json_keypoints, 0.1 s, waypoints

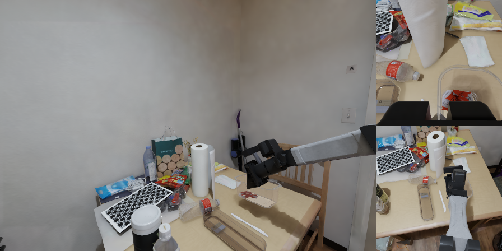R 503 -130 142, 79 -1 -62, -1 -100 -1, 1. Camera 164 455 525, 79 -60 -14, -61 -79 -4
{"arm": {"points": [408.4, -129.6, 216.3, 503.1, -120.0, 142.4, 502.8, -141.0, 142.3]}}

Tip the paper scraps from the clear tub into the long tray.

{"arm": {"points": [410.8, -82.0, 254.8, 505.2, -86.6, 180.2, 500.6, -105.9, 178.2]}}
